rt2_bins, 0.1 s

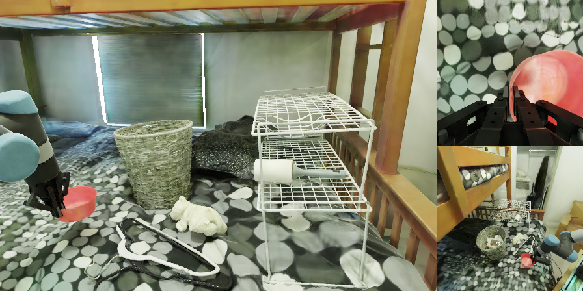R 312 293 138, 17 16 -97, 77 59 23, 5. Camera 232 -476 511, 58 76 -30, 79 -61 -1

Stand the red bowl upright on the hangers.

0 128 128 116 128 128 128 255
